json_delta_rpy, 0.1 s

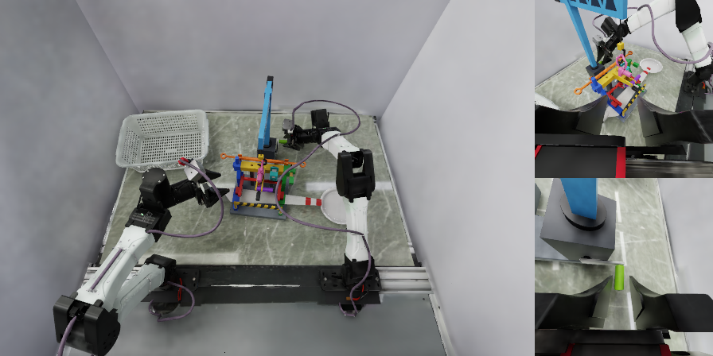R 557 -102 58, 27 84 -47, 93 -10 35, 34. L 246 122 245, 51 -86 -11, -86 -51 2, 61. Camera -150 -2 952, 50 -2 -86, 0 -100 2

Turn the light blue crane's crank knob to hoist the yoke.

{"right": {"position": {"x": 0.0, "y": -0.4, "z": 0.0}}, "left": {"grip": 0.69}}
